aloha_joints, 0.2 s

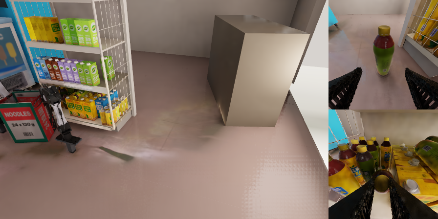R joints 63 90 54 10 55 23, 310 -123 219, 96 7 -26, 8 -100 0, 30. L joints -14 99 19 58 0 1, 377 323 69, 90 -23 -38, -25 -97 0, 94. Camera -907 -1571 1074, 80 27 -53, 32 -95 0
[-0.240, 1.725, 0.339, 1.004, 0.001, 0.016, 0.99, 1.099, 1.575, 0.936, 0.182, 0.959, 0.393, 0.32]

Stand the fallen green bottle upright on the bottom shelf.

[-0.240, 1.725, 0.339, 1.004, 0.001, 0.016, 1.00, 1.094, 1.643, 0.875, 0.427, 1.006, 0.281, 0.26]
